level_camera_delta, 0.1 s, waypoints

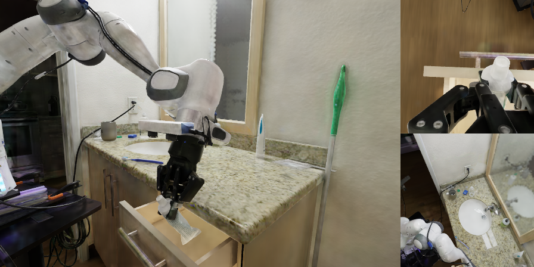R -64 229 387, -26 91 -33, -71 5 70, 27. Camera 240, 0 16 99, 100 -2 0

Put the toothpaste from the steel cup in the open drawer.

R522548514514498478474
